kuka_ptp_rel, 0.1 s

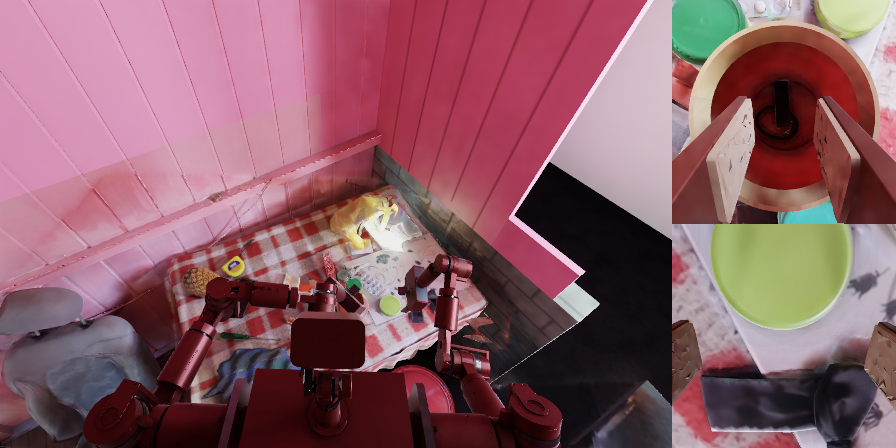R joints 152 -91 -79 -62 5 113 -92, 489 -261 62, 1 24 -97, 100 -3 1, 74. L joints -6 102 11 -77 -67 62 -51, 444 -59 135, 30 -29 -91, -71 -71 -1, 27. Camera -80 -17 1224, 63 2 -78, 3 -100 0

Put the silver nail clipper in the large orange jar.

R: GRIP(74.0)
L: PTP_REL {A1 -0.60, A2 -0.18, A3 -0.36, A4 -0.46, A5 -0.68, A6 0.54, A7 0.04}
L: GRIP(25.7)
